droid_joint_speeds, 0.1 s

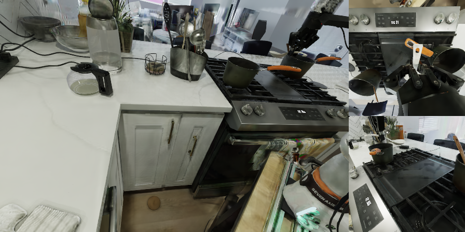R joints -36 -12 -16 -115 -4 110 -9, 323 -420 234, 4 -10 -99, 66 75 -4, 19. Camera 267 555 380, 44 -64 -63, -74 -65 16

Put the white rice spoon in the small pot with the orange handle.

[0.22, 0.24, 0.25, 0.48, 0.06, -0.62, 0.42, 1.00]
